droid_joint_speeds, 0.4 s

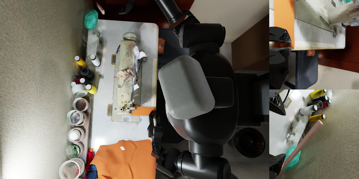R joints 1 -27 -53 -101 15 31 95, 381 -540 222, 70 43 -57, 51 -86 -1, 92. L joints 43 24 -7 -116 -17 -11 -61, 115 36 23, 2 -87 -50, -100 -2 0, 8. Camera 236 76 1113, 1 -16 -99, -100 -5 0

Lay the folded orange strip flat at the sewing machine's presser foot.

[0.00, 0.00, 0.00, 0.00, 0.00, 0.00, 0.00, 0.00, -0.03, 0.00, -0.01, 0.01, 0.01, 0.01, -0.01, 1.00]
